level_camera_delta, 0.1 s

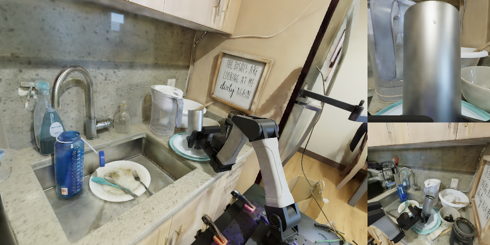R 132 451 854, -44 -12 89, 89 0 45, 70. Camera 502, 7 40 91, 98 -17 0

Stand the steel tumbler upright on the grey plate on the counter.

R504507489499500500504
